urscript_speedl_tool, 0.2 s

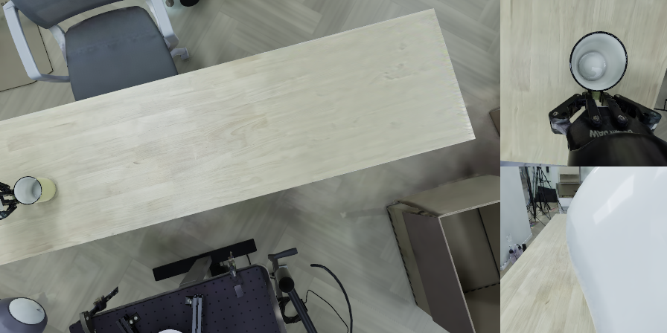R -800 1048 -59, 19 98 6, 38 -2 -93, 16. Camera 1097, 0 100 4, 100 0 0

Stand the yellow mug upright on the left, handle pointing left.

speedl(in_tool([-0.002, 0.000, 0.001, -0.03, -0.01, -0.02]), a=5)
rq_move(254)
